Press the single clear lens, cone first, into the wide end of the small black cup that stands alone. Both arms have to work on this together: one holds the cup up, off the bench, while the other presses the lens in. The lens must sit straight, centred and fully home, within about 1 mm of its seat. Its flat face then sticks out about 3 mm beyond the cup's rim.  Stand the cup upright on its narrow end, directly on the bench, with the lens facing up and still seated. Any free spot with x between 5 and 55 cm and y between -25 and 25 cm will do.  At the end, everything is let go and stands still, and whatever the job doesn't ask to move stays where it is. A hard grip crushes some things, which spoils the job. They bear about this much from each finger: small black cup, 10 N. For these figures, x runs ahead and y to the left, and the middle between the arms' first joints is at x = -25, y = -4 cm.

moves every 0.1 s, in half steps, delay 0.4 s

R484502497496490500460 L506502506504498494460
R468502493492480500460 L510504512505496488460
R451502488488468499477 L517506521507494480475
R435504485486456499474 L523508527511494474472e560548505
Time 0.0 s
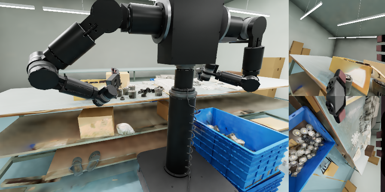C516 R650551586470536589595502531117e688544486 L423552509475563574519578440122e403517388

R429504483484452499500 L527510531515492471500e576554505
R425506481482448497500e556482502 L527512531515490469500
R423504483482446499500e555480512 L531510533515492467500
R425504483482448499500 L531508533515490467500e573544525
R425500485484448497500 L531510535515490467500e581542525
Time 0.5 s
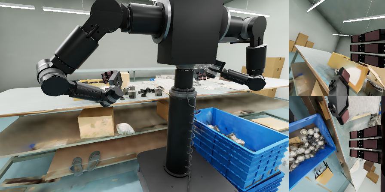C516 R634552583443547568579507561052e697541484 L428554515484560579539577450055e413526392

R429506483482450499500 L529510533515490467500
R425504485484448501500 L529508533515492467500
R425502489488446499500 L529510535515492469500
R428502491488446499500 L531510535515490469500e574526537
R428500493488446499500 L531508535515492467500e578522535
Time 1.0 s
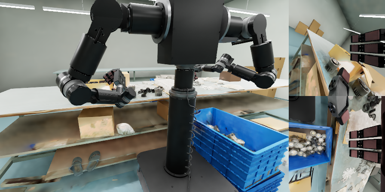C516 R614553578422557525541518589052e706536483 L436556524494552585564568463055e430537399

R428500495490446498500e511450664 L529510533513490467500
R428502493492446500500e497436662 L529510533513490467500
R428502493490446500500 L531510535515492467500
R430504495490444498500 L529508535515492467500
R432500495492452498500 L529512535515490467500
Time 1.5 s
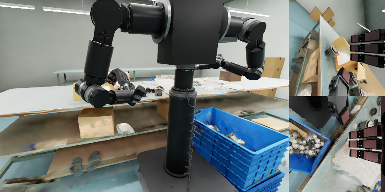C516 R592555572422557473491531595052e717528527 L444559533501540592585548478055e448544410

R458504502492470500500e448542494 L515510519507494484500
R436508491484456505500e411578470 L515510521507496484500
R421528489480446507500e374590465 L513532533511494476500
R407538478479438513500e347586470 L508546540509494478500
R411534472481446517500e353568474 L503538530507494484500
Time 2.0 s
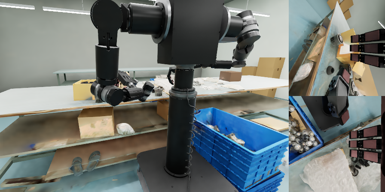C516 R575556569444555439452538579052e709513562 L452562542503527596597523490055e462547423

R431530475485464515500e381544479 L501530522506496490500
R467522485490484504500 L501522516502498494500
R486514495496492500500 L500512508502498498500
R492506498 L500506504
Re488510489
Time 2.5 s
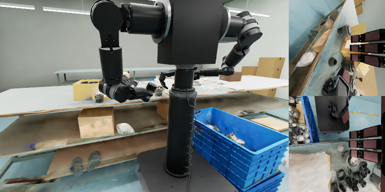C516 R561566566471547417425543550052e686527557 L454571550503518598600505496055e469546434

Re489510486
hold
hold
hold
hold
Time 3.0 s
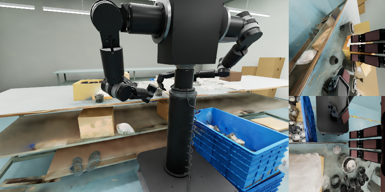C516 R558569565476545414422544545052e677530555 L454573551502517599600503497055e471546438

hold
R496512498500504500500 L498512504
R494526494500508500500 L494522506502496500500
R494540492500508500500 L494534508504494500500
R494550492498508500500e482530451 L497542512504494500500
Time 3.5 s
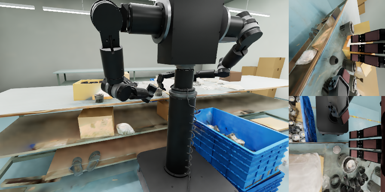C516 R558569565476545414422544545052e676530554 L454573551502517599600503497055e471545439

R496540494e478526457 L496534510
R498530496 L498526508
R500520498 L500518504
R500512498 L500510502
R498506500 L500504500
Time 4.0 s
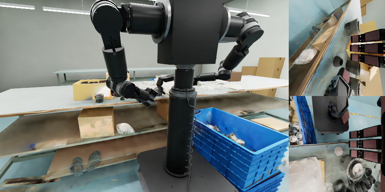C516 R556579564470544415425544550052e674535547 L453582554498514599600503501055e476543447

Le512498498
Le512498498
hold
hold
hold
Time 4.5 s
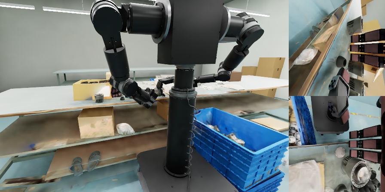C516 R556582563470544415425544550052e673536545 L452585554498514599600503501055e479542451

hold
hold
hold
hold
R502506500 L500506500
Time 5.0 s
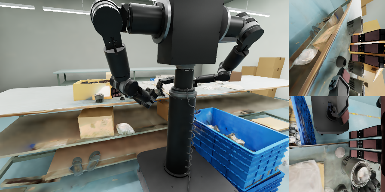C516 R556582563470544415425544550052e672536545 L452585554498514599600503502055e480541451

R502512500 L500512500
R502518502500498500500 L502516502
R504522502 L502518502
R502516500 L500512502
R502512500 L500508502
R506506500 L504506500e521490513
R510502500500504500500 L506502500e514494501
R518500495500516500500e532516461 L508502498496504500500
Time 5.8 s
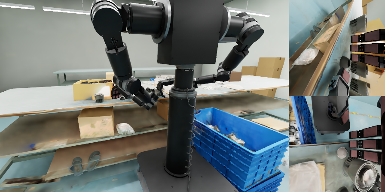C516 R557586564471544415425544549052e671537544 L453589554498514599600503502055e484540454

R522500491500524500500e548522442 L510500496494508500500
R526502493500516500500 L504504492492508498500
R530502497500508500500 L504504494490510498500e472520445
R528500503500512500500 L502502494490512500500e472516445
R526502501500518500500 L502502494488510501500
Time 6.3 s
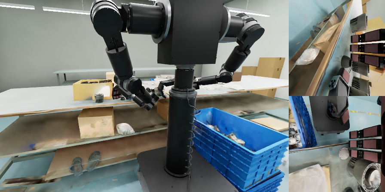C516 R559587563464544418429544555052e675539539 L454590554500516599600503499055e484540453

R516502499500516500500 L504502494488510501500
R510502498498514500500 L504502494490512502500
R504486500500518496500 L502500494490512504500
R500472500504520494500 L502500494490510504500
R500462504512528490500e534492499 L504500492490510506500
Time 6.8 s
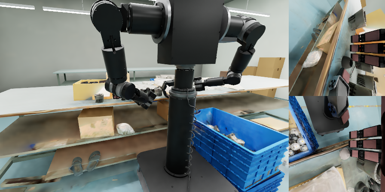C516 R566587563453544424437544565052e686541530 L456590553510527596599503488055e476544439

R500466502511530484500 L504500494490510508500
R502476506512518490500 L502500496494506504500
R501482512519516487500e469520439 L502500496494506504500
R502492510515516487500e459524428 L502500498496504502500
R505488514519524483500 L502500496496506502500
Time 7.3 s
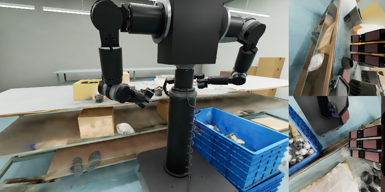C516 R566581563440550437457546578052e692541525 L457591552519537591597506477055e470546430

R503494534528506499500 L504500496492510506500
R498498550527484523500 L502500496492510506500
R510518556521472525500 L502498496494506504500
R512520558517466527500 L500498496496504504500
R516512547517470519500e537416619
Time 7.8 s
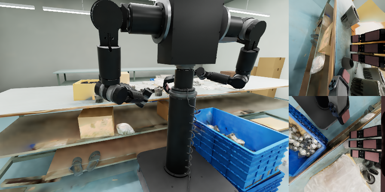C516 R567577567438566458475534591052e686543516 L458591551523543587595508471055e466546426

R512516546517456529500e519448569 L498500500
R510520554522444537500e490474544 L498498502
R514536537519444529500e469496523 L496494504
R519548521515460515500e452514506 L494494504
R505530518506490506500 L496496504
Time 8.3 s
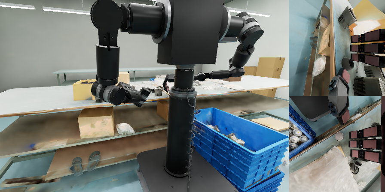C516 R565578578430558458458514590052e701528548 L458590550526547584593511466055e464546423

R498520504 L498496504
R500510498
Re498508488
Re498508490
hold
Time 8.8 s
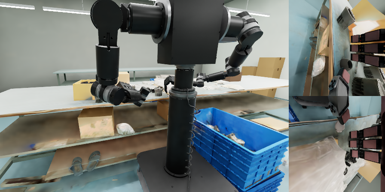C516 R566584585434550444433495574052e695528553 L457589551526547584593511466055e463546423

hold
hold
R498506500 L498502500500506500500
R496510500500504500500 L498506502500512500500
R496516500 L496506502500512500500
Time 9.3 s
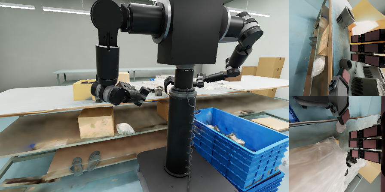C516 R566585585434550444433495574051e694529551 L457589551526547584593511466055e463546423

R498522498500504500500e485526465 L496506502500512500500
R498520498e484526461 L498504500500510500500
R498514498 L498502500500506502500
R500508500
R500506500
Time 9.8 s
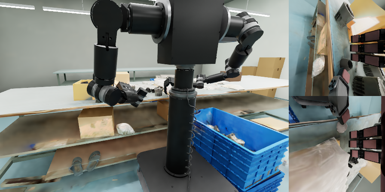C516 R566588585433551446435495576051e693531549 L457590552533547582590510458055e458546422

Re493510484
Re495508484
hold
hold
L500502500
